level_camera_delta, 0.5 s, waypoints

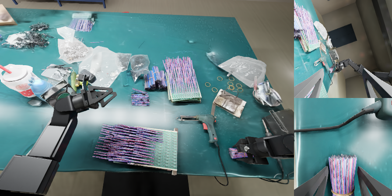R 426 628 78, -34 94 -1, 1 1 100, 50. L -124 426 265, 94 -11 31, 0 -94 -35, 67. Base. Camera 651, 2 87 50, 100 -3 0

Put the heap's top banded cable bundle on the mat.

R502415510498508496502 L500500500500500500501 B500500500
